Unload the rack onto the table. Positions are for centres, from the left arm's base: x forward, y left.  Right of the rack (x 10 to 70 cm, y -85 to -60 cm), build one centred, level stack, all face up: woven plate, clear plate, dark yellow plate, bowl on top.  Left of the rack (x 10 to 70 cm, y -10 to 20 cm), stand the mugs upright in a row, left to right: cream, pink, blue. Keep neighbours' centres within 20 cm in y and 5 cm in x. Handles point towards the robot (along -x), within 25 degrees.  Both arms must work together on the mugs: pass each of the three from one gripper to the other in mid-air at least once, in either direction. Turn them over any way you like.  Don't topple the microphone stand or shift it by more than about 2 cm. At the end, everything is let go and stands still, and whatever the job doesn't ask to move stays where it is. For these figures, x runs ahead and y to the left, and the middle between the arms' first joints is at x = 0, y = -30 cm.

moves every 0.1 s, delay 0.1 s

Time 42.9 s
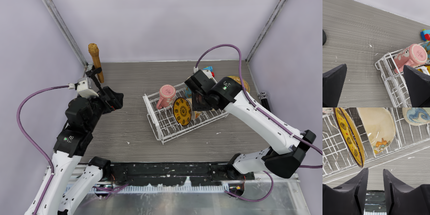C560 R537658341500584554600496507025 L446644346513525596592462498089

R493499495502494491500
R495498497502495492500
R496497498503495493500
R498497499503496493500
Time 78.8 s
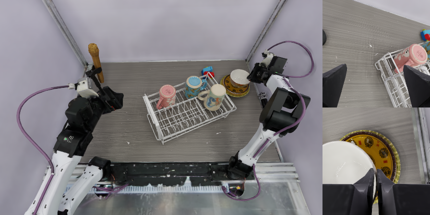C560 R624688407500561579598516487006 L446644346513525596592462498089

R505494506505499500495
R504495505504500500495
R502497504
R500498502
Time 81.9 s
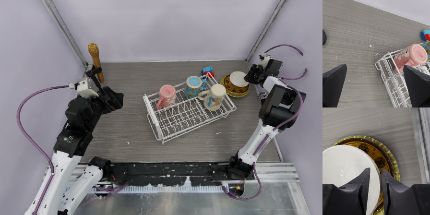C560 R626696412500560580598517487019 L446644346513525596592462498089

R503478495
R505465494
R500452488502494497517
R493441483503489494517
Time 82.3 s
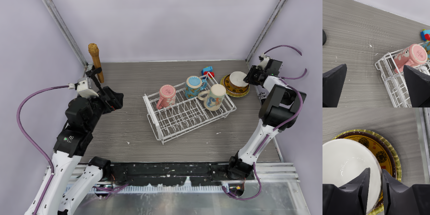C560 R625696409499564577597518486022 L446644346513525596592462498089

R485436475503482492530
R479438469502477491519
R474446463500474491531
R470454458498472492519
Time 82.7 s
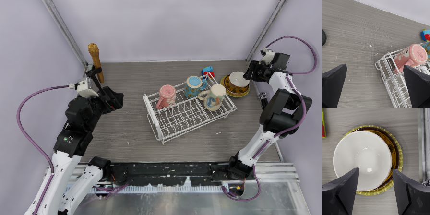C560 R621681404492564576599512500056 L446644346513525596592462498089

R469461457497472493530
R469465458497473494518
R474471465498477496513
R472473465498477497500
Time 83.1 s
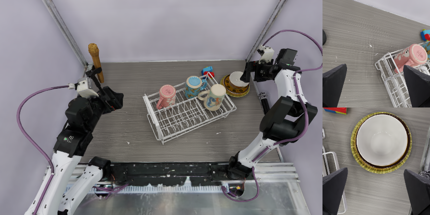C560 R613672393480568570597505523088 L446644346513525596592462498089

R468474465498476498500
R470476468499478498500
R467475467500477499500
R462475466500476499500
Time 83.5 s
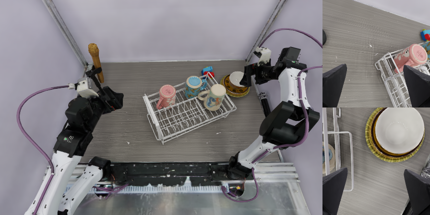C560 R607667384470572563592504540088 L446644346513525596592462498089

R464478471500478500500
R460481471500477500500
R457484471499476500500
R462487475499479501500
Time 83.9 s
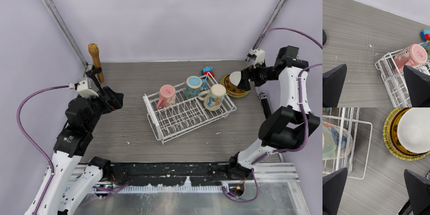C560 R598664377461575554583503556088 L446644346513525596592462498089

R459489476500478501500
R461491478500479501500
R462492480501480500500
R464495482501482501500
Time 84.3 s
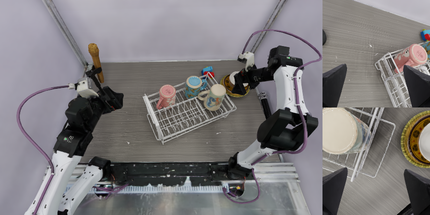C560 R588663372453577543571503571088 L446644346513525596592462498089

R470497485501485501500
R475500486500488501500
R478502487499490502500
R481504487499492502500
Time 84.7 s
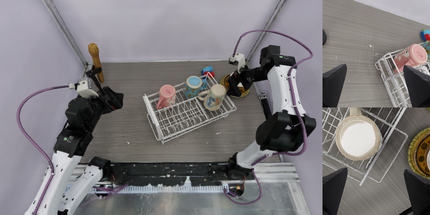C560 R580662370449578538560501580088 L446644346513525596592462498089

R484503488499493502500
R486503489499494502500
R486502491500494501500
R486503491500494501500
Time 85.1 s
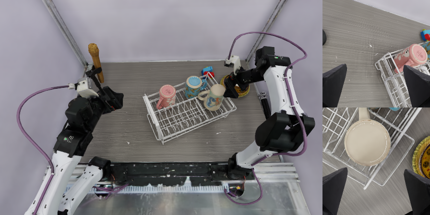C560 R576664369448578534556501583088 L446644346513525596592462498089

R488502491500495501500
R492500493501496501500
R496499494
R497499495
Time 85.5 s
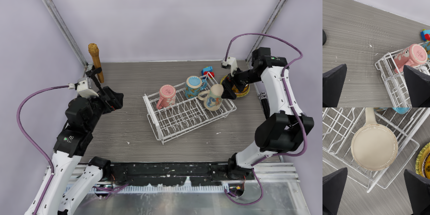C560 R574665368447578532553502585088 L446644346513525596592462498089

R497499495
R497499495
R497499496
R497499497
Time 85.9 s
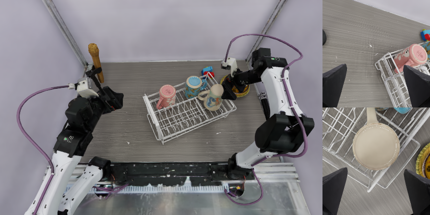C560 R574665367447579532552501585088 L446644346513525596592462498089

R498499499
R498500500
R498500500
hold
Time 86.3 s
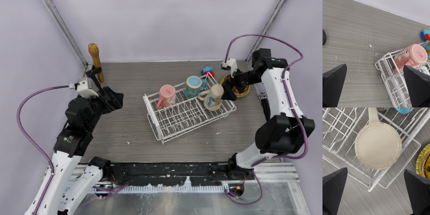C560 R573664366446578532552501586088 L446644346513525596592462498089

hold
hold
hold
hold
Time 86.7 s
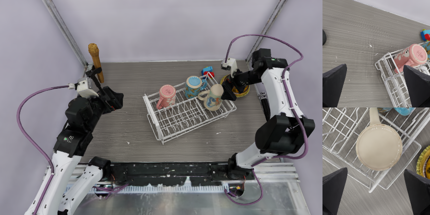C560 R573664366445578532551501586088 L446644346513525596592462498089

hold
R500505504 L501499500502502502500
R499510507 L502498500504503503500
R495515510 L505495499509507507500
R491519511 L507492499514510511500
R488522513 L511490499517513514486
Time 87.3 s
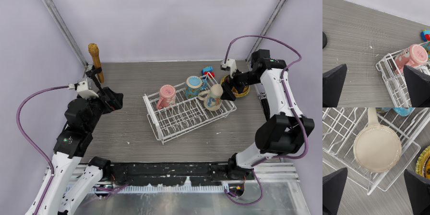C560 R572666367445577532551500586088 L446644346514522597593465495089

R486524513 L514485500520514515486
R488524514498503500500 L517481500521515516476
R489524514498503500500 L520478500522515517485
R492521513498504499500 L523477498523516517476
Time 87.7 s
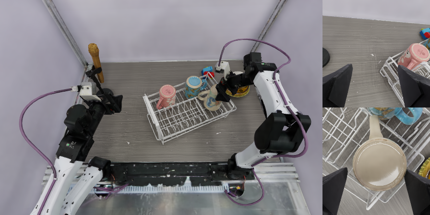C560 R568671370444576531549500587088 L448642346522509597596479481067

R494518511498504499500 L524476497523516517485
R498514509498504498500 L524477496523516518476
R501511506497504498500 L524477495522516518485
R503509505497503498500 L525479493522516518489
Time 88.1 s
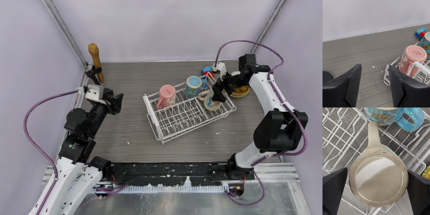C560 R565674372443576532549500587088 L453636346534496594594499466039

R503509503497503498500 L525482491522516518500
R503509503497503498500 L520488492516513514500
R503509503497503498471 L518489492515512513500
R503508502497503498471 L517490492514511512500
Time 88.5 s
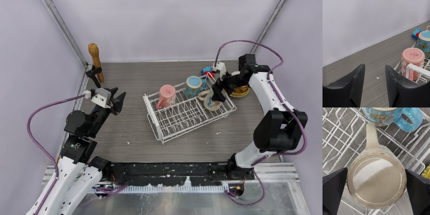C560 R565675372443576533550500587085 L458632344546486588588519456034

R502506501497502498479 L517491491514511511500
R502505500498501498482 L514495493511509509500
R501505500498501498482 L513497493510508508500
R501505500498501498482 L513497492509508508500
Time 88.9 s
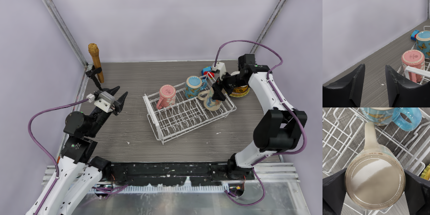C560 R565675373444576533551500586079 L460630343554482582582532453034

R501505500498501498490 L513497492510508508500
R501505500498501499490 L514497491510509509500
R501505500 L512499492509508507500
R501505500 L509500494506506505500
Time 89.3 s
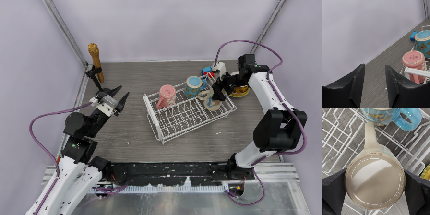C560 R565675373444576533551500586079 L462628342559479578577541452034

R502505500498501498490 L507502495504504503500
R502505500498501498490 L506502496502503502500
R502505500498501498490 L505502497502503502500
R501505500498501498490 L504503498501503501500
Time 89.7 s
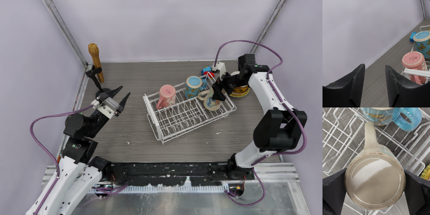C560 R565675373444576533551500586079 L463628341562478575575545451034

R501505500 L503503498
R501505500 L502502499
R501505500
R501505500
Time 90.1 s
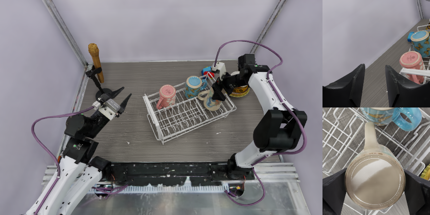C560 R565675373444576533551500586079 L464628341564478574573546450034

R501505500
R501505500
R501505500
R501505500
R500500500 L505498496505503505500
R500495500 L509496492511506509500
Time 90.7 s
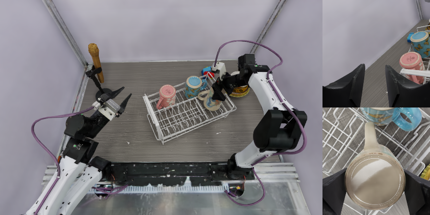C560 R565675373444576533551500586079 L465628341564478573573546450034

R500485499 L513495488516509513500
R500475499 L515495486519511515500
R500462498 L516494483521513516500
R498449497 L516494482521513516500
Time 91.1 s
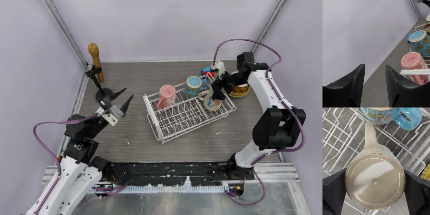C560 R565675373446579530551503586079 L467627338572477565564560451034

R497437497503502502490 L515495481521513515500
R495430496504504504490 L514497481521512515500
R496442496504504505490 L510499486517509512500
R494444491500509507490 L509500486516509511500
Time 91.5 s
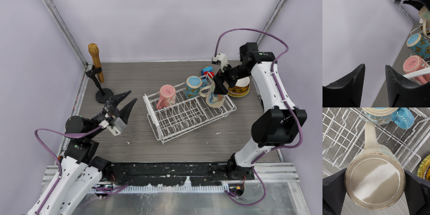C560 R565662373447580530554504584079 L472626334583476551548577458034

R492446488497513510490 L508501487515508510500
R492453488498512510490 L506502490512506508500
R488451486497514513490 L506502491510505507500
R484452484495515515490 L506502493508504505500
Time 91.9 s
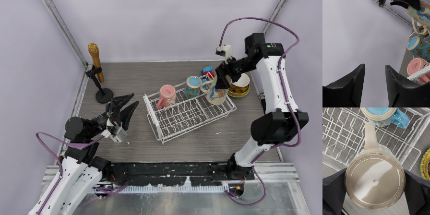C560 R565653371448579532563511577079 L474625330589477540538586466034

R478446482493518518490 L504502496505503504500
R473444483493518520490 L502502498502502502500
R467449482491517523490 L501502500
R464454481489516524490 L501503501
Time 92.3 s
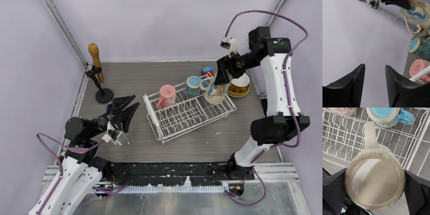C560 R562644368447577535575523562079 L475625329591478536534589470034

R460456482487515526490 L500503502
R458455483487514526490 L500504503
R456454484487512527490 L500504503
R455454483486511528490 L500504503
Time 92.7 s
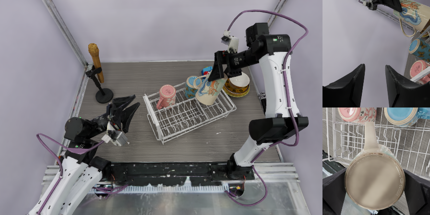C560 R553638365442574533580543542079 L475625328591477535534589471034

R453454482485510528490 L500504503
R452455482484509528490 L500504503
R450454482483507528490 L500503502
R449453483483506528490 L500502502
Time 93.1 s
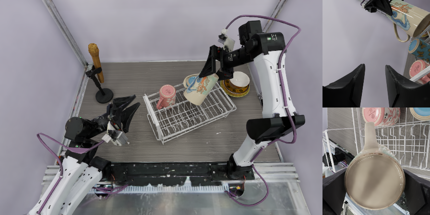C560 R543634363435570529576562521079 L475625329591478535533589470034

R448453484483505528490
R448452484482504528490
R447451483482503528490
R446450483481503528490
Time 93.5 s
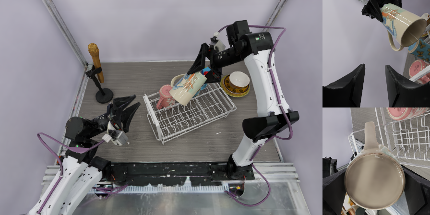C560 R529631360427565520566575499079 L475626329591478535533589470034

R446450482482502527490
R449450482483501526490
R459454483486500524490
R466458485488499522490
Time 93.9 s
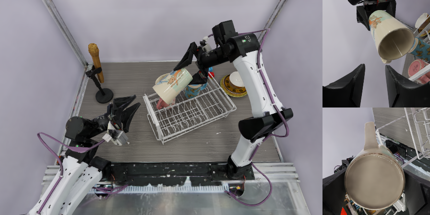C560 R515627357420558514555581479079 L475626329591479535533589469034

R472461487491499520490
R476459486494498519490
R479458484496496518490
R483456483499495517490
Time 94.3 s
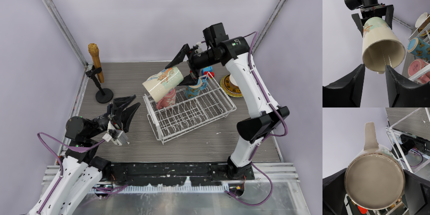C560 R506626357417554511548581465079 L475626329591479536533589469034

R487457483500495517490
R488458483501495516490
R489460483501495516490
R489458481502494516490
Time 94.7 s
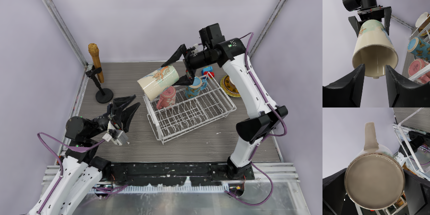C560 R503625357415551510543580458079 L475626329591479536533589469034

R491458481503494515490
R494456481505494515490
R497457481506493514490
R499458481507493514490
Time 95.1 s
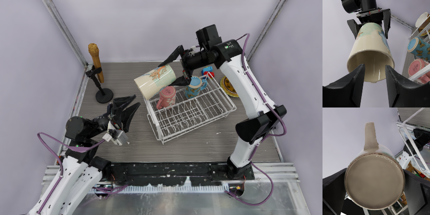C560 R500625357414550509541579454079 L475626329591479536533589469034

R500459481507493513490
R500459481508492513490
R501461481507492513490
R502464481507493511490
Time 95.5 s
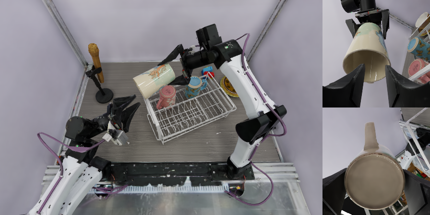C560 R499623357412547509539581455079 L475626329591479536533589469034

R502470484505494509490
R501481489503496506490
R500493497500498503490
R499503503
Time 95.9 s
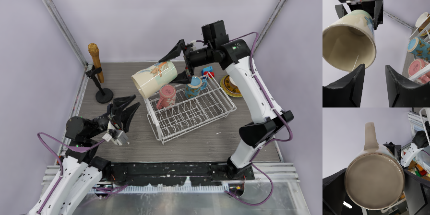C560 R500613351408538506533587463079 L475626329591479536533589469034

R499507506
R499507506498501498490
R499507505
R499507505
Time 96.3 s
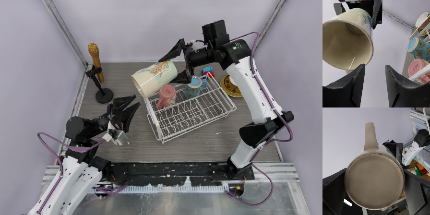C560 R500612351407537506532587463079 L475626329591479536533589469034

R499508505498501498490
R499508505498501498490
R499507503
R500504502
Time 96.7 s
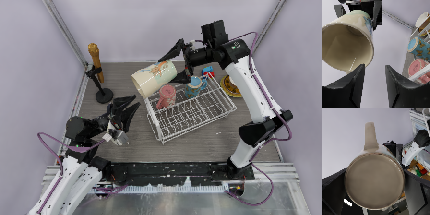C560 R499613352407537506533587463079 L475626329591479536533589469034

R501503500
R501502501
hold
hold
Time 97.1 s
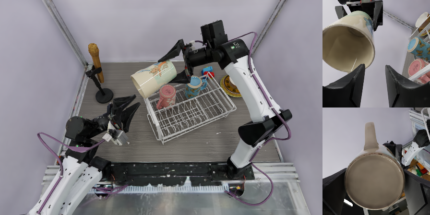C560 R499614352408538505533586462079 L475626329591479536533589469034

hold
hold
hold
hold
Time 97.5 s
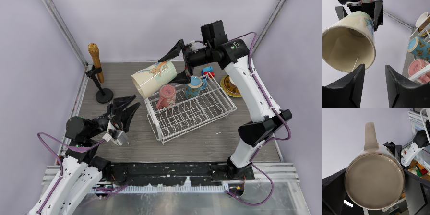C560 R499614352408538506533586462079 L475626329591479536533589469034

hold
L503499503501497500500
L507499507502495499500
L513497510501494499500
L516496512500495499500
